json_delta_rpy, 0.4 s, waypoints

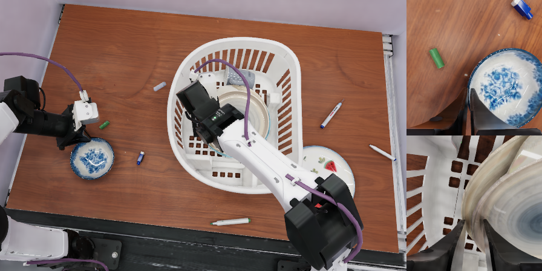R 372 22 54, 45 13 -88, 26 -97 -1, 25. L 298 345 62, 16 -57 -81, -90 -43 12, 5. Camera 144 3 778, 26 3 -96, 11 -99 0

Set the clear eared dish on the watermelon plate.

{"right": {"position": {"x": 1.2, "y": -1.7, "z": -2.8}, "rotation": {"roll": -0.3, "pitch": -0.2, "yaw": -0.9}, "grip": 0.27}, "left": {"position": {"x": -5.3, "y": -8.2, "z": -3.9}, "rotation": {"roll": -3.1, "pitch": 1.6, "yaw": 0.0}, "grip": 0.00}}
